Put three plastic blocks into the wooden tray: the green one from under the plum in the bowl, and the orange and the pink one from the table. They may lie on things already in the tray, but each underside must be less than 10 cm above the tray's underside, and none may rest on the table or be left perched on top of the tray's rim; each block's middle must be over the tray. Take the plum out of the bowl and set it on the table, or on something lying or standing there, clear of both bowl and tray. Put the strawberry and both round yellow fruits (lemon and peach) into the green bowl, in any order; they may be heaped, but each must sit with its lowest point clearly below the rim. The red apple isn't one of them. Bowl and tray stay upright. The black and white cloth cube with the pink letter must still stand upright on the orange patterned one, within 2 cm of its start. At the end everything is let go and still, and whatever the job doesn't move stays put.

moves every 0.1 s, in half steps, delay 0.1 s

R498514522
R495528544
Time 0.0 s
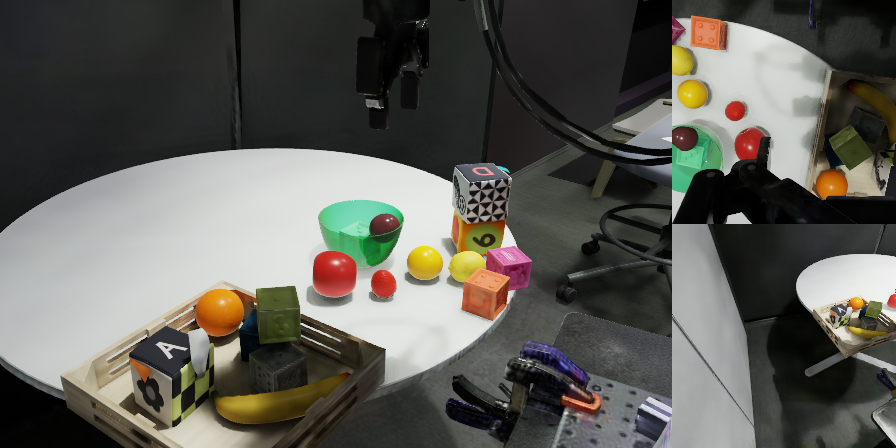C526 R518561437505600499452502412088e592455355

R497554579
R499572606499498502500
R501590630499498502492
R499600644499498502492
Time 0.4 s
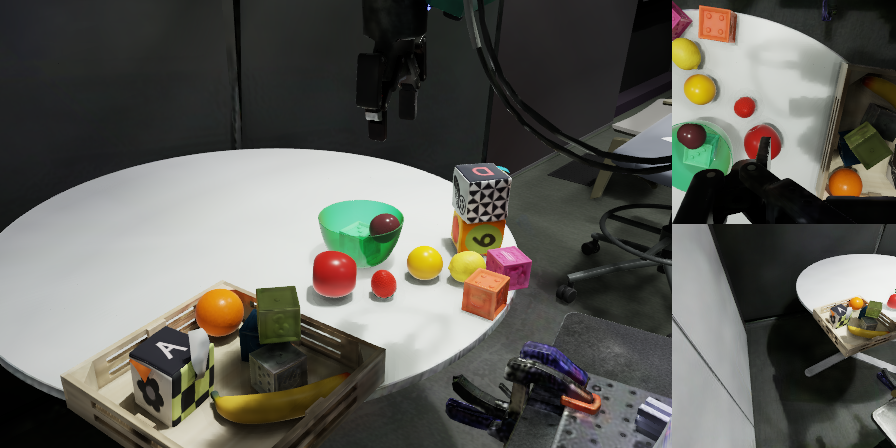C526 R519570449504600501452502412083e584457363

R497606649498498501487
R494608653498496501494
R493608657499496502489
R492608658499496504494
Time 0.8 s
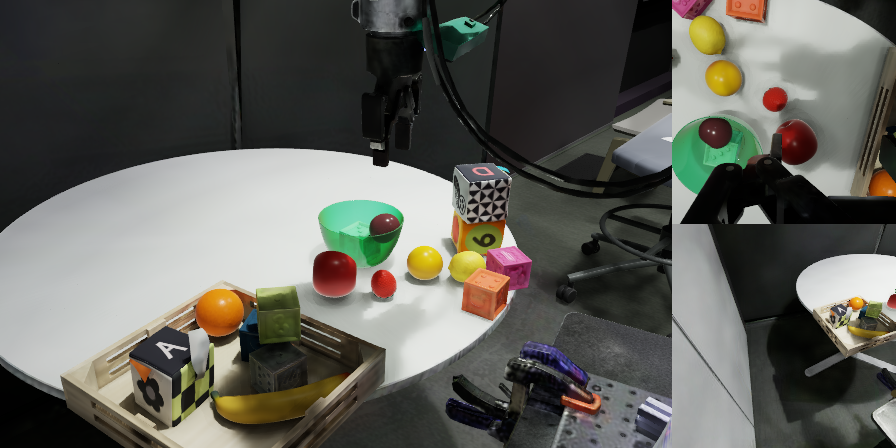C526 R520586469503600500453501412071e570462378

R492608658499496504488
R494610659499496504493
R493604650501496502495
R491600641
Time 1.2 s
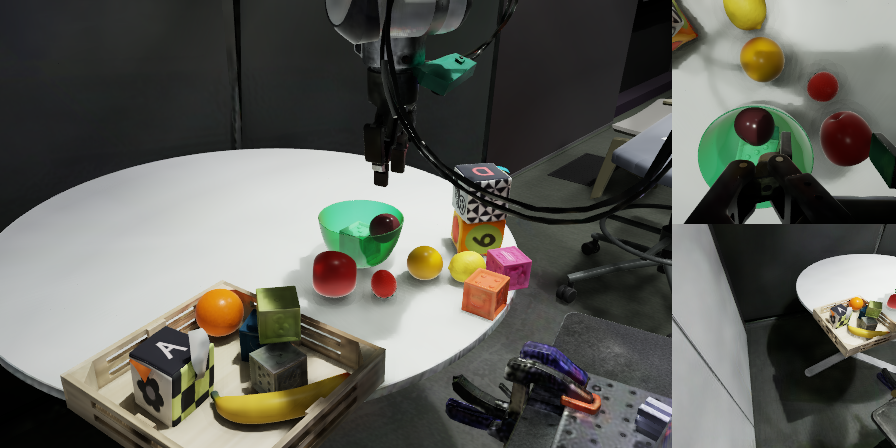C526 R522599486502600500453501411061e559471392

R488584617
R485568598501496504500
R484542566500496506500
R483520543500498506500
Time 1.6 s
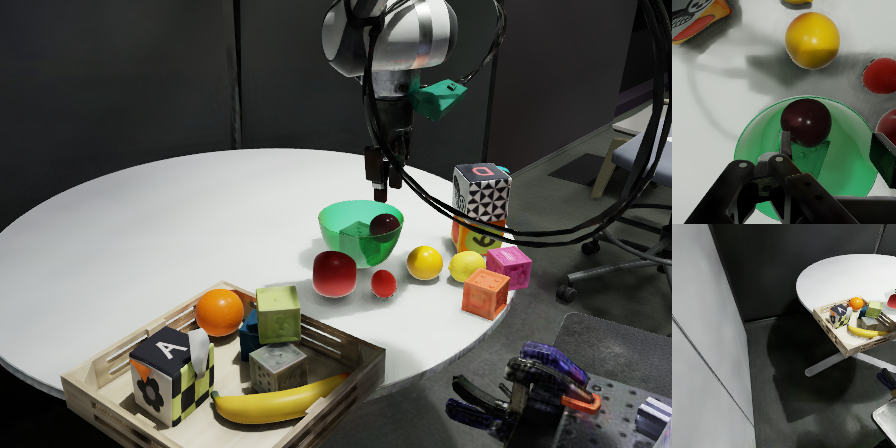C526 R522612500503600500454501411061e553482403

R484504525
R485496514
R488494511
R491496508
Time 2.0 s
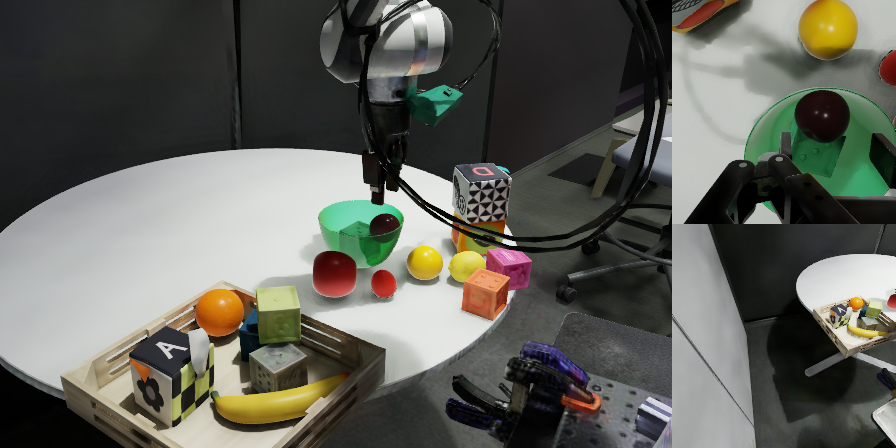C526 R521612502501600501454501411061e553485406

R494498507
hold
hold
hold
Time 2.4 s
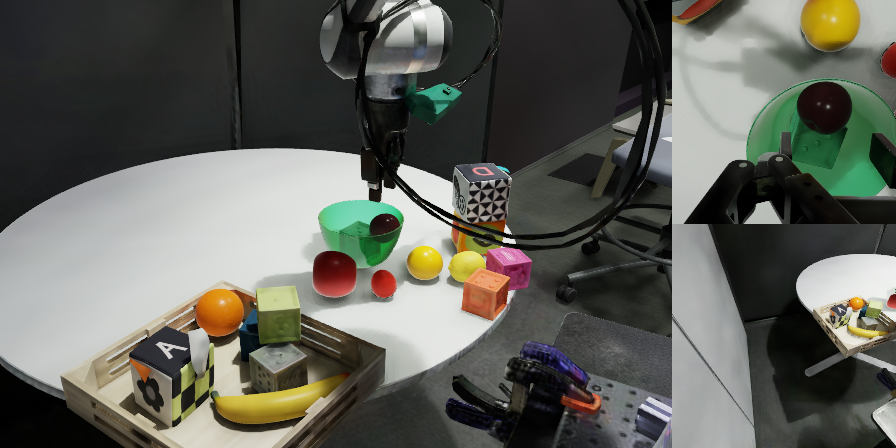C526 R520612503500600501455501411061e553485406

hold
hold
hold
hold
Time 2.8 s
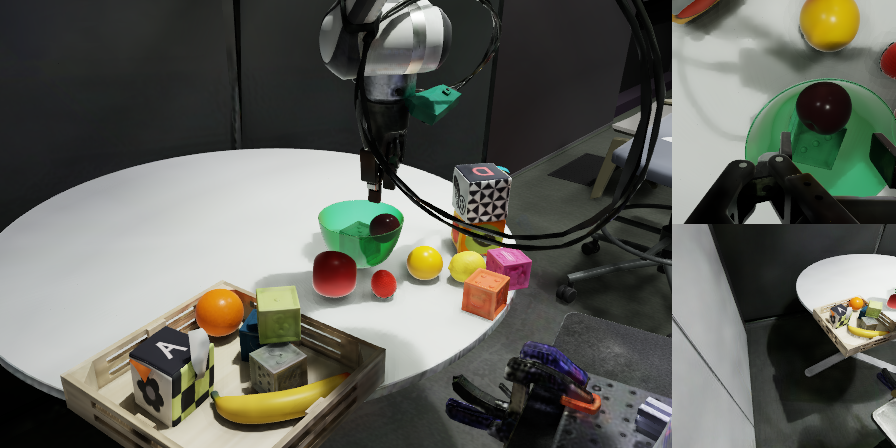C526 R520612503500600500455500411061e553486406

hold
R498530501
R492560506
R493584502
R498596501
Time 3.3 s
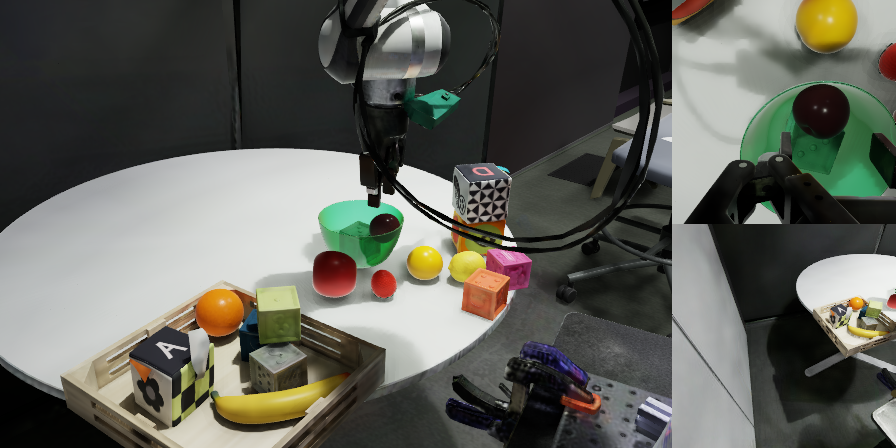C526 R519617502500600498455499411061e552488408

R501586502
R503568503
R500538508
R497516510
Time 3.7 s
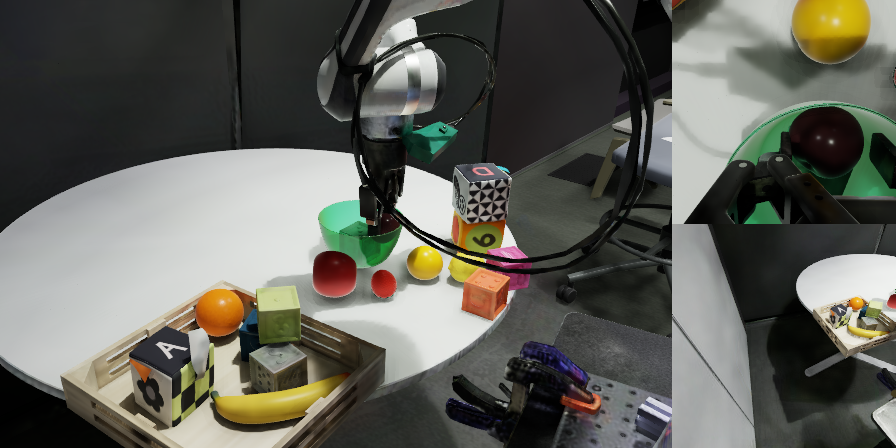C526 R520629500501600498455498411061e550493411

R497502511
R497498511
R497498510
R498500508
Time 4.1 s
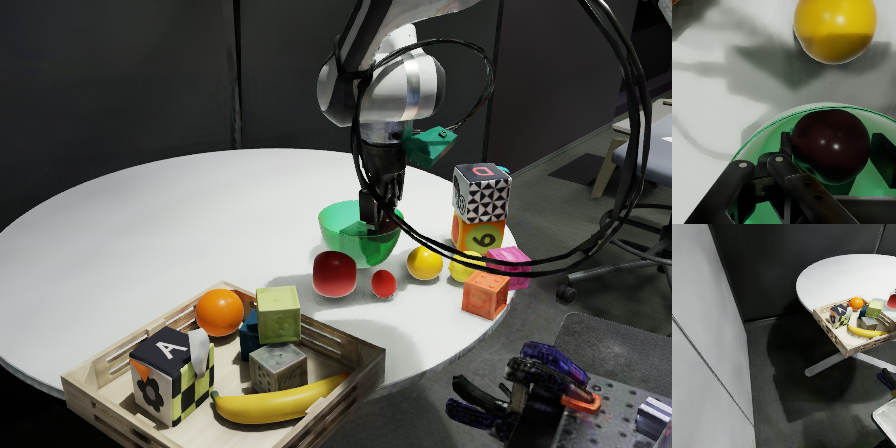C526 R520629501501600498455499411061e550494412

R498500506
hold
R502498499500500500460
R503494497500500500460
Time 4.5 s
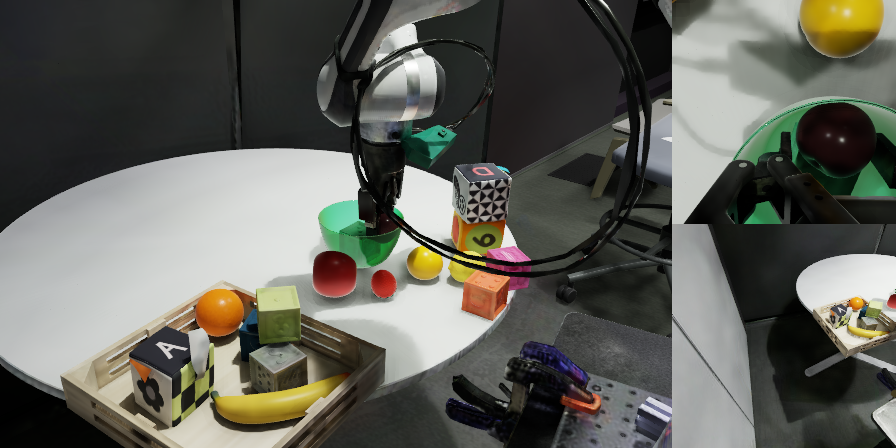C526 R519629502500600500455500411054e550494412

R503494497500500500460
R501494496500500500460
R501494496500500500460
R501494496500500500460
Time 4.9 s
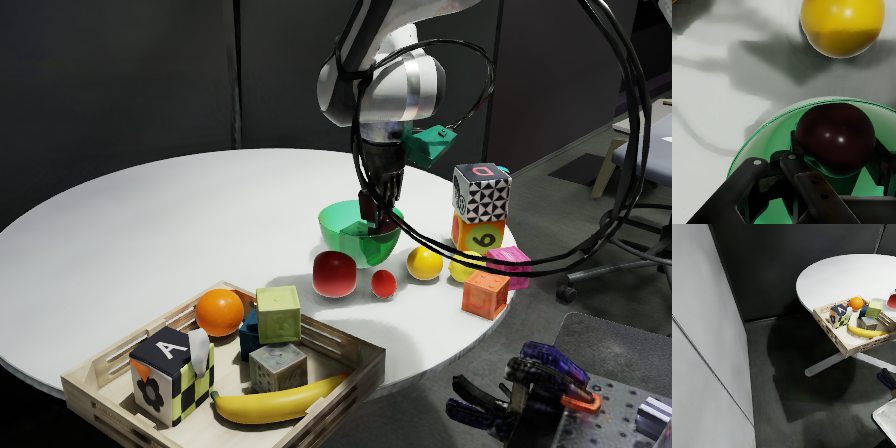C526 R519629502500600500455500411047e550494412

R501494496500500500460
R501494496
R501494496
R501494496
R501494496
R501494496
R501494496
R502496494
R502496494
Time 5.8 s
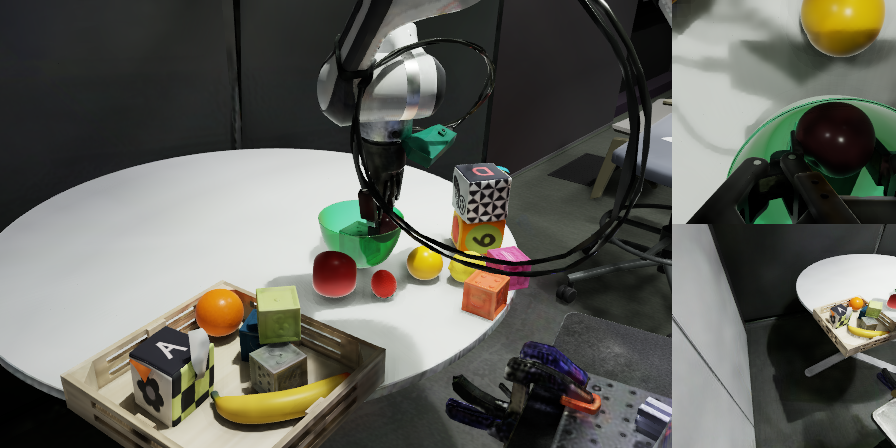C526 R519628502500600500455500411047e550494411

R502498494
R501500496
hold
hold
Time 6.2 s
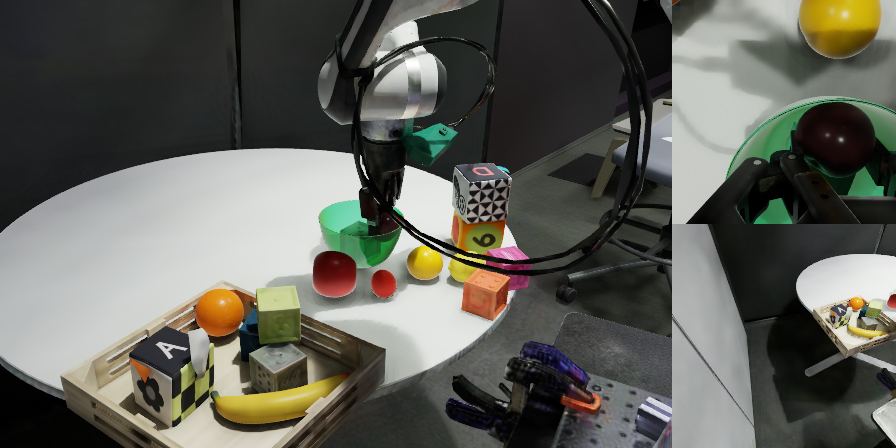C526 R520628502500600500455500411047e550492411

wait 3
R496476493
R491450483
R454416478
R425392473
R388386469
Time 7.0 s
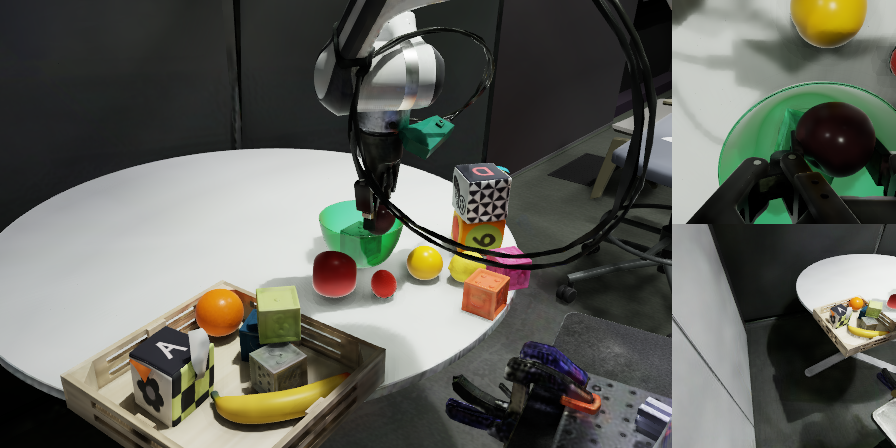C526 R511618499497600501456500410047e549488407

R368390467498502493490
R343428480498504491490
R328466496498504491490
R344542512498504491490
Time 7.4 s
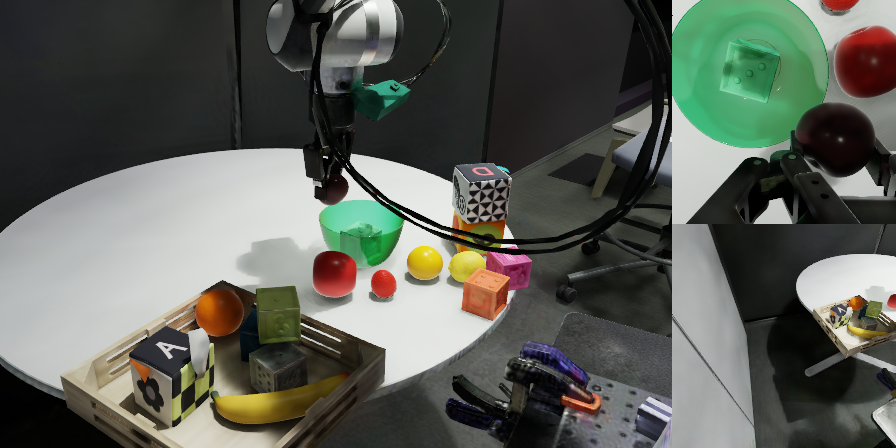C526 R490605493496600500457498410047e545487402

R361610525499504489490
R409662533499504489490
R443686535499506489490
R476664530501506490490
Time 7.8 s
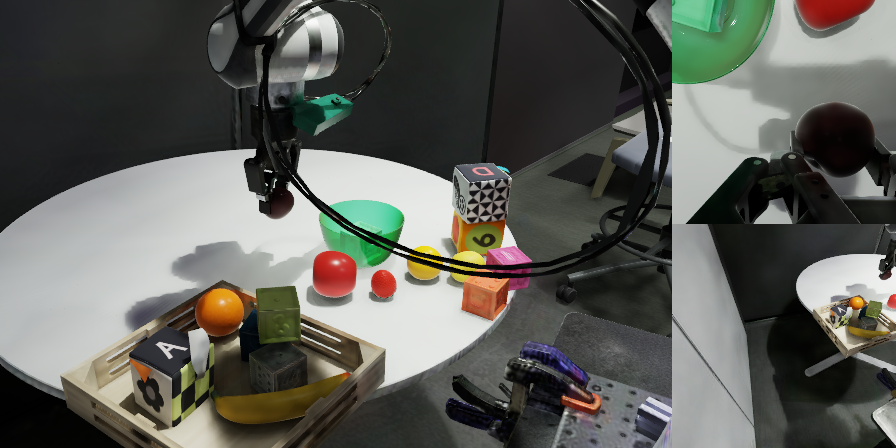C526 R473619492498600498457497410047e537499405

R490632526504506495490
R494588521503504497490
R495558515
R493532517
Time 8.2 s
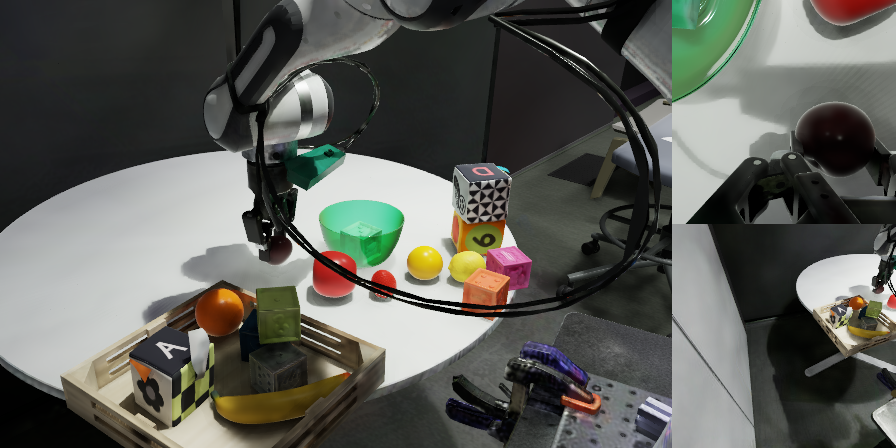C526 R473636492500600499457499410047e533510408

R493518517
R493514517
R493514517
R495516515502506501523
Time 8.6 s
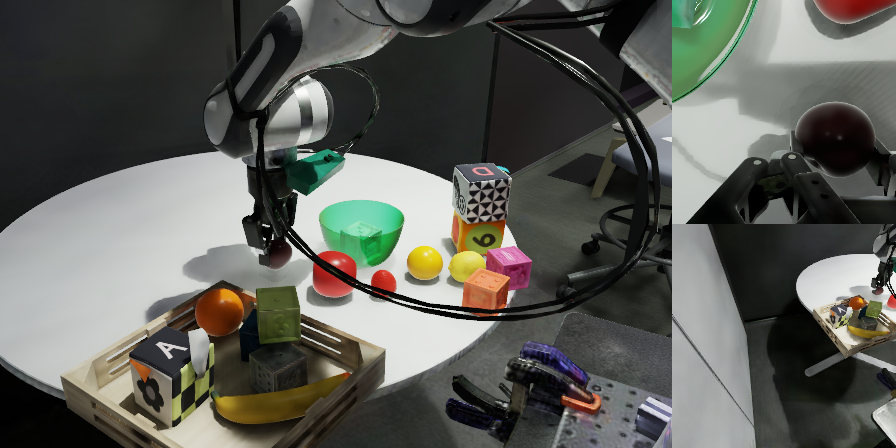C526 R473636492500600499457499410047e533512409

R495518515502506499523
R495516515502504499523
R496512513502502499516
R497508510501500498507
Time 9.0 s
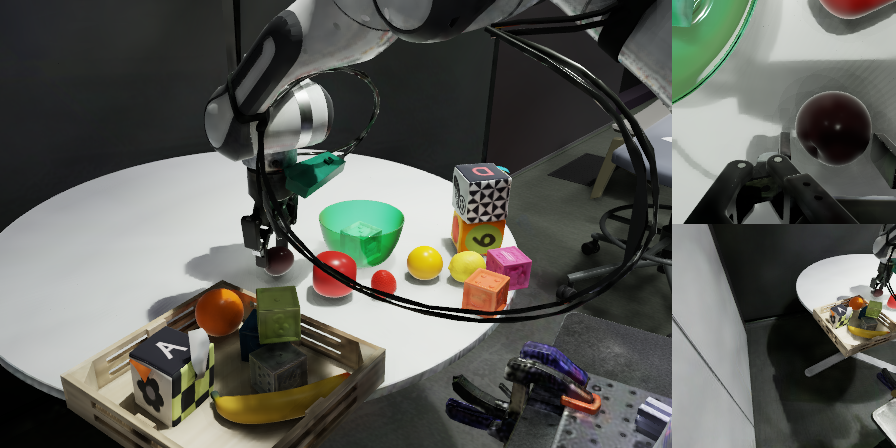C526 R473638494500600499455499411070e533513409

R499502504
hold
R503496497
R504496495
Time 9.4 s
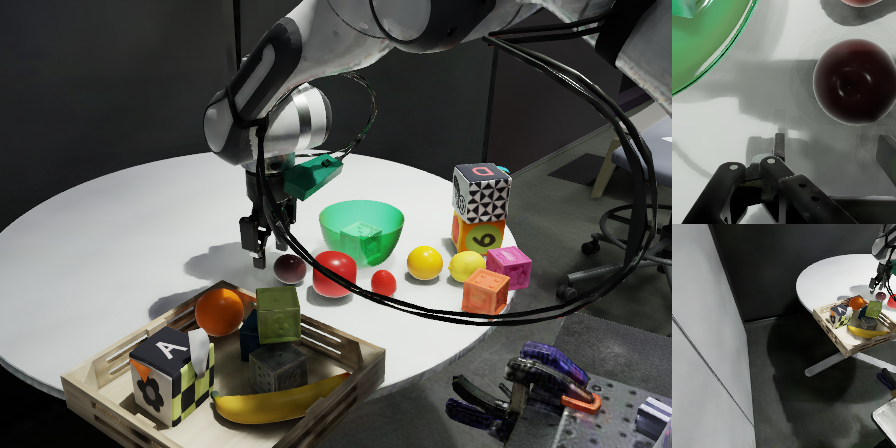C526 R472639495500600500455500411070e533515410

R504496495
R504496493
R504496495
R503496497
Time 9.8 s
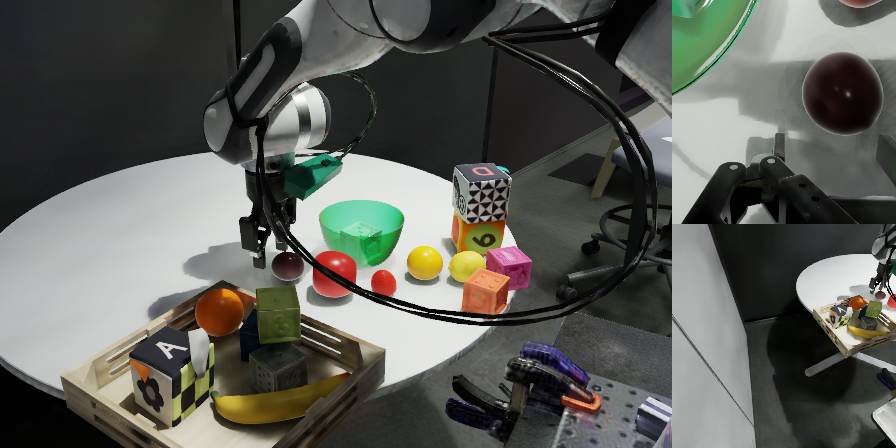C526 R472639494500600500455500411070e533515410

R503496497
R502496499
R502496499
R502496499
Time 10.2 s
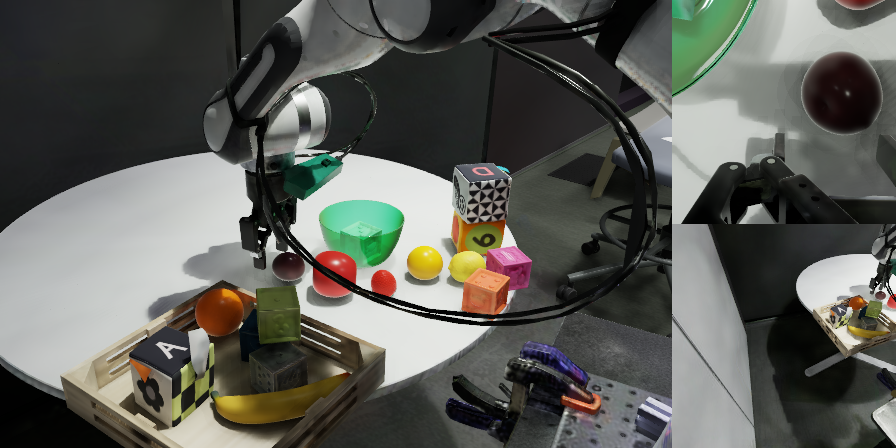C526 R472639494500600500455500411070e533515410

R501496498
R501496498
R507474490
R513450483
R524412484500502500500
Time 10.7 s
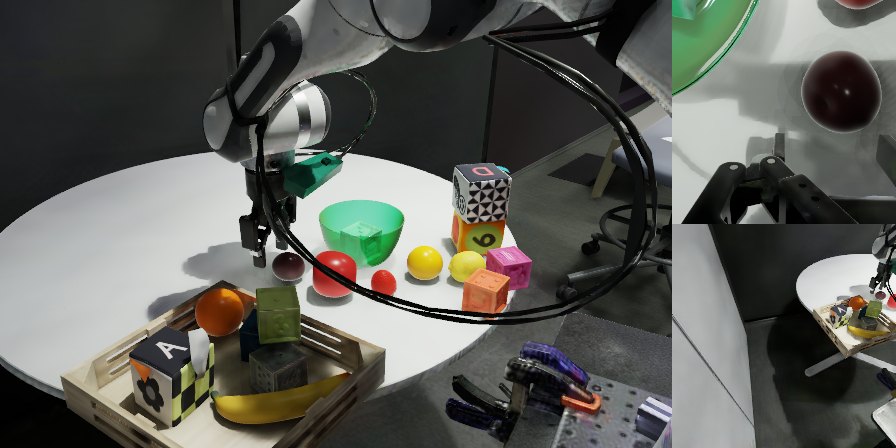C526 R472636495500600500455500411070e534511409

R533380487
R568368497500510500500
R600370509500516500500
R634414528499524498508
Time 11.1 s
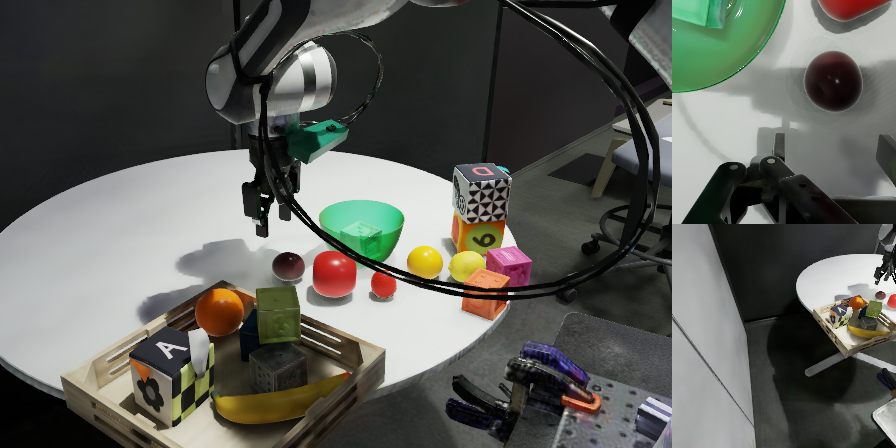C526 R477619497499600501452500412070e537502408

R651456541498528499508
R652502543498530499509
R643534539498528499500
R613546528499524502500
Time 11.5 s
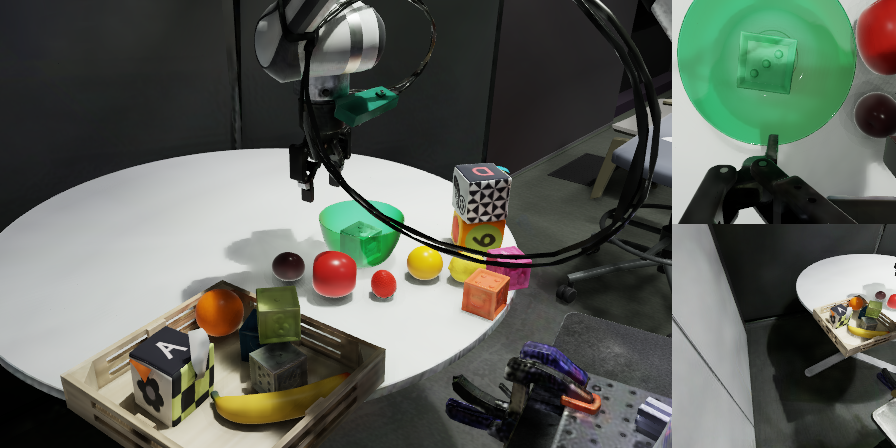C526 R501614505502600499441500419080e545494408

R584546519503520505500
R541532510505512506500
R513522504505506506500
R495512503505504506500
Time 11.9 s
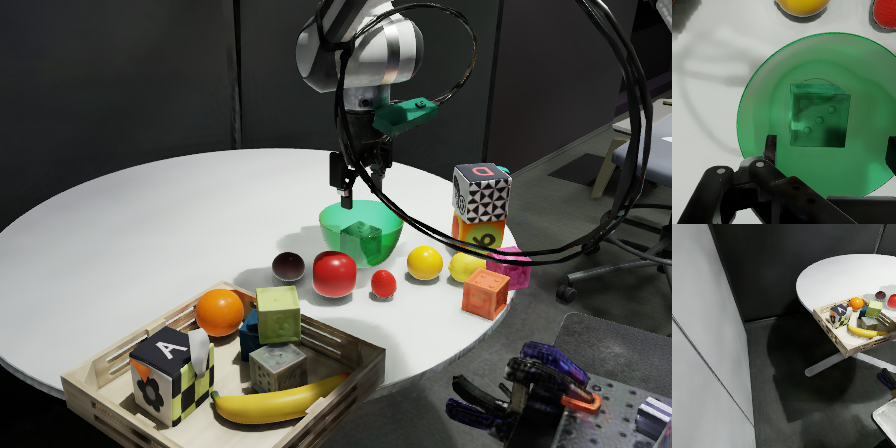C526 R512618507503600498435500424080e549494411

R489508503505502506500
R489508503505502506500
R489508503505502506500
R493508502
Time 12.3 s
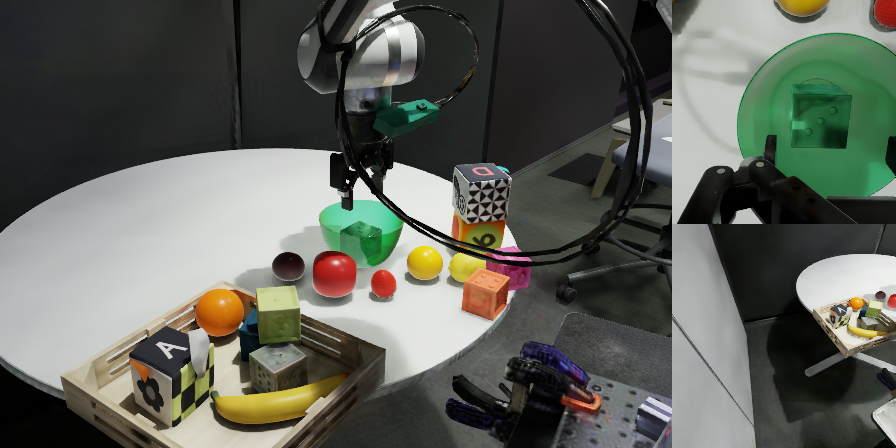C526 R511619507501600499434500425080e548494411

R498506501
R502504501
R503502503
hold
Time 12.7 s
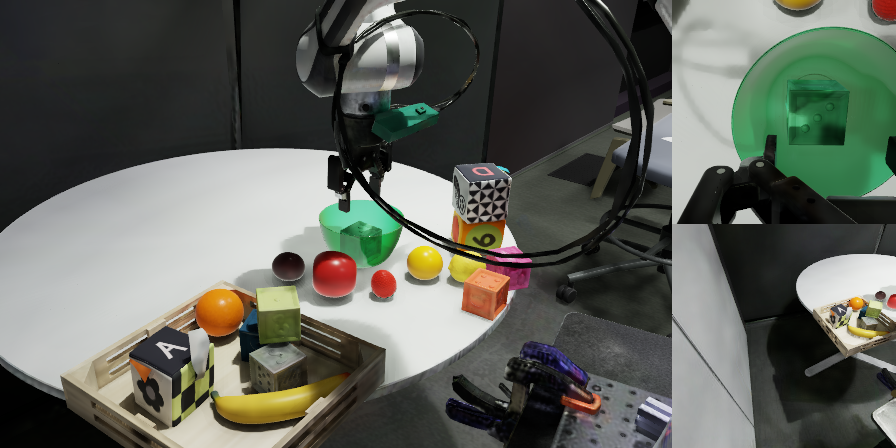C526 R511619507500600500434500425080e548494410

hold
hold
hold
hold
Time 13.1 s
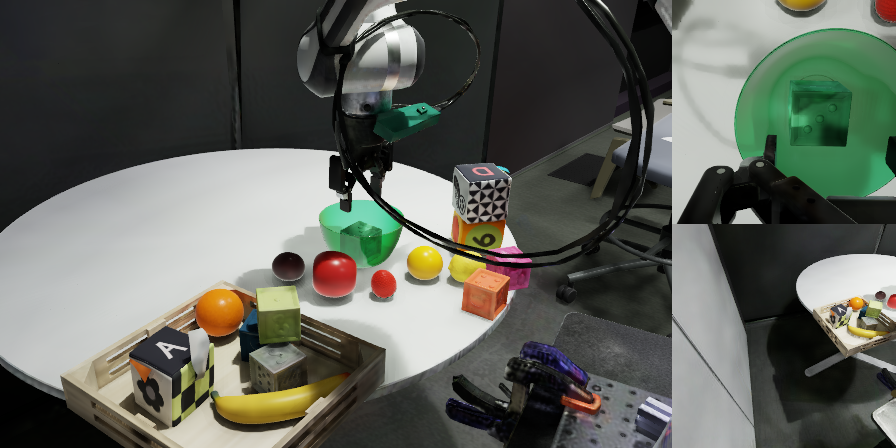C526 R511619507500600500434500424080e548495411

R496530507
R493558517
R495580511
R496590507
R494580505
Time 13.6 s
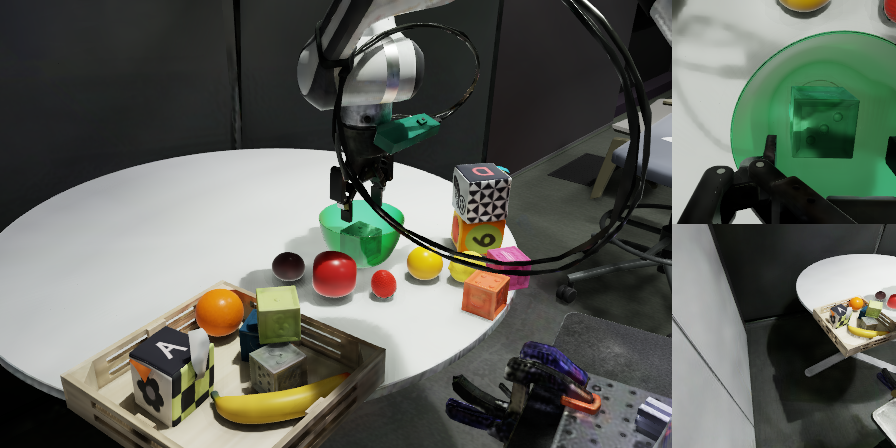C526 R512627507501600500434501424080e546498412

R494564505
R491536508
R490516512
R488502513
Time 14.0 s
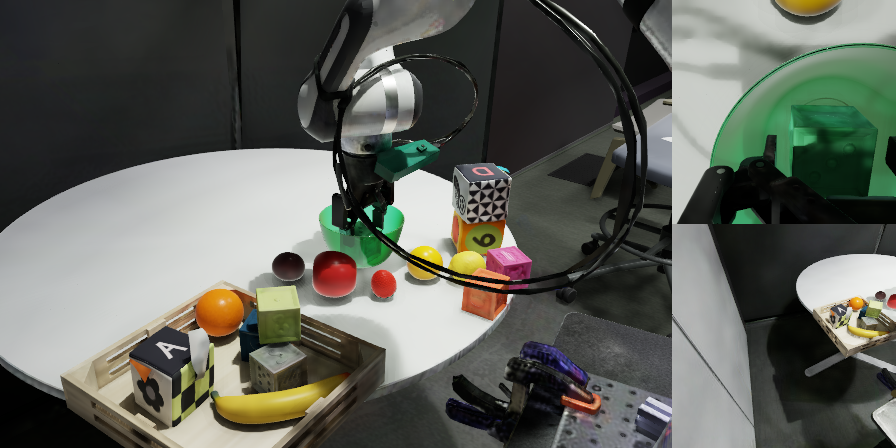C526 R513636506502600500435502424080e545502414

R488498513
R488500511
R491502510
R494500507497500503460
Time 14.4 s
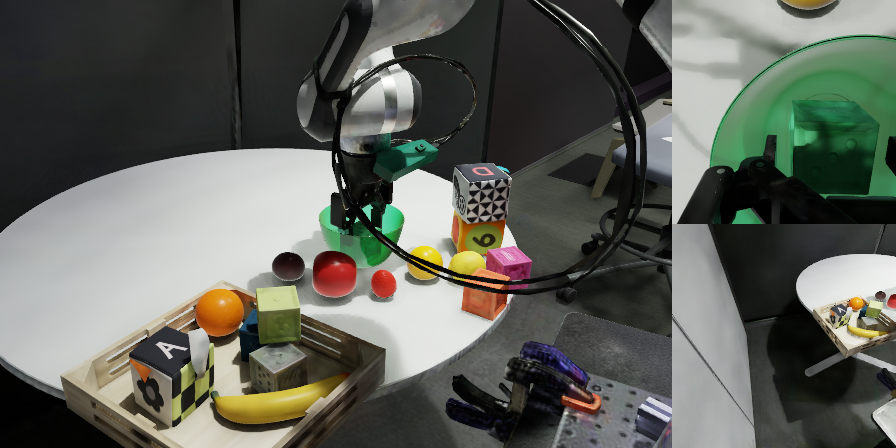C526 R511635507501600501434501424079e545503414

R496500505498500501460
R499500502498500499460
R499500498498500499460
R497500495498500499460
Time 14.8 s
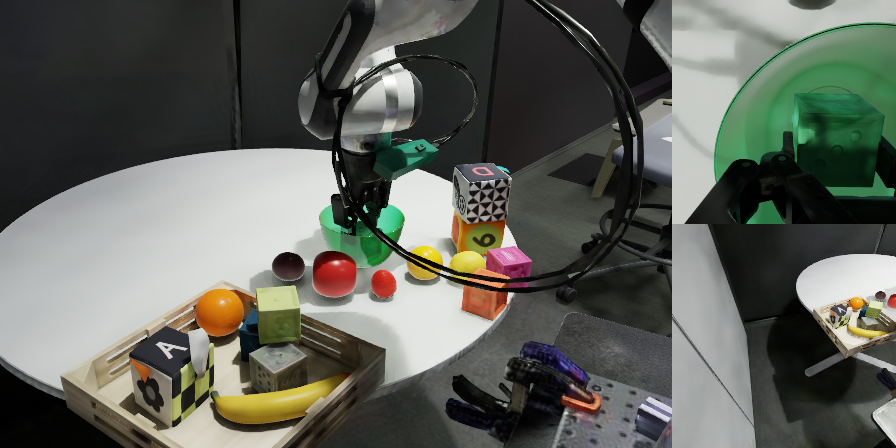C526 R511635508500600501434501425049e546503415

R500500494498500499460
R500502494496500499460
R500502494496500499460
R500502494
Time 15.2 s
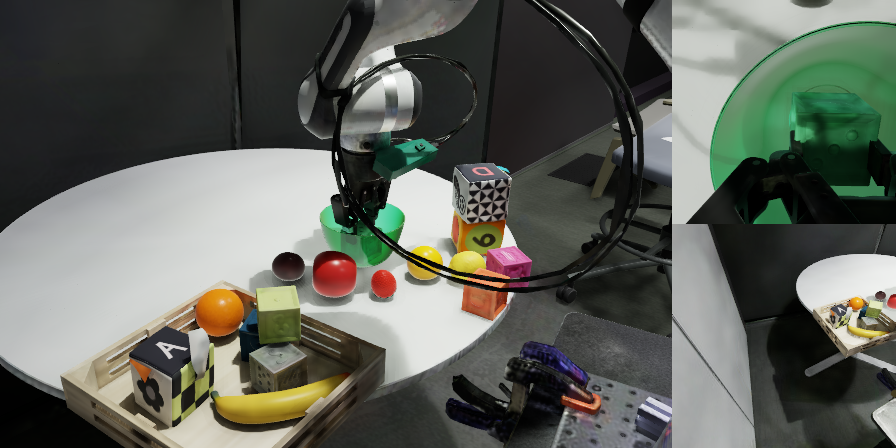C526 R511635508500600500434500425048e546503415

R501502496
hold
hold
hold
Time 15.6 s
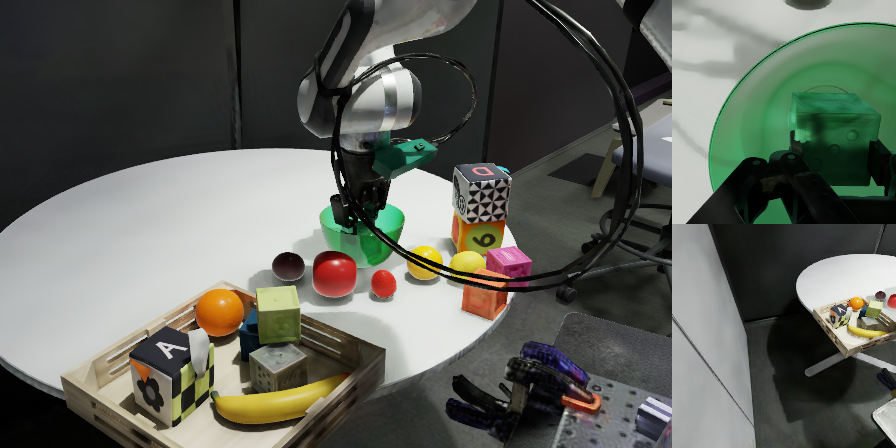C526 R511635507500600499434499425048e546503415

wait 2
R505476489
R510452480
R507404475
R507360471
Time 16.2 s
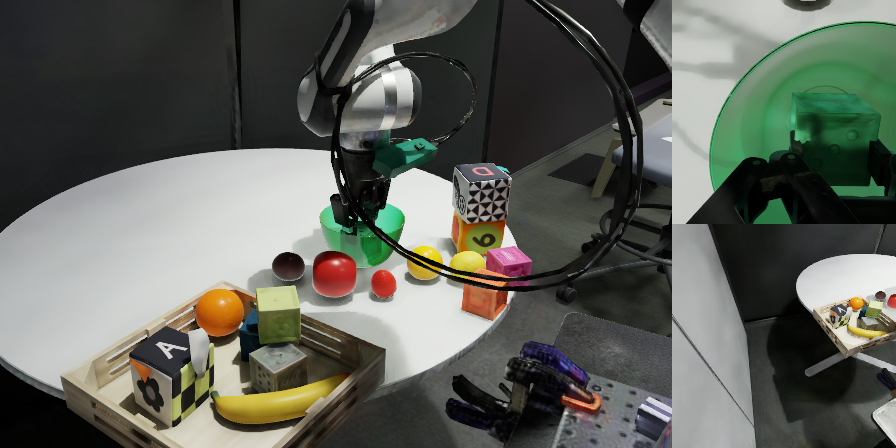C526 R511631507499600499434498425048e547499413

R501328442
R497314413
R488332371503500497490
R483354342504500495490
